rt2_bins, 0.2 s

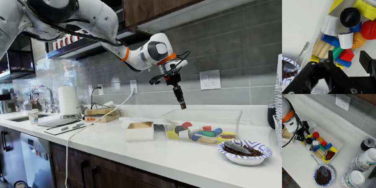R 724 -214 158, 14 -22 -97, 91 40 4, 52. Camera 0 -520 279, 80 60 -6, 59 -80 -10

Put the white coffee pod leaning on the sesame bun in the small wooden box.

0 133 127 129 123 129 137 105
